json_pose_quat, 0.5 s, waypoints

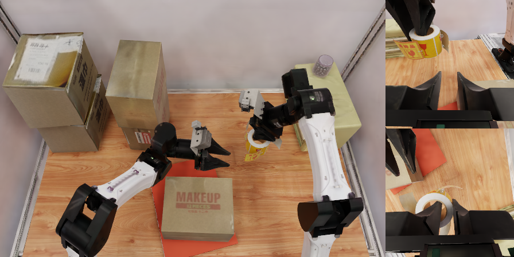R 423 -185 247, 18 60 -78, 96 -28 1, 23. L 353 -96 218, -9 -100 0, -100 9 1, 30. Camera -6 -5 1027, 49 1 -87, 0 -100 -1
{"right": {"position": [0.423, -0.185, 0.247], "rotation": [0.196, -0.753, -0.567, -0.270], "gripper": 0.023}, "left": {"position": [0.353, -0.096, 0.218], "rotation": [0.525, 0.479, -0.520, 0.474], "gripper": 0.030}}

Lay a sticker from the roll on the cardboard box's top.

{"right": {"gripper": 0.000}, "left": {"position": [0.353, -0.145, 0.225], "rotation": [0.521, 0.496, -0.486, 0.497]}}
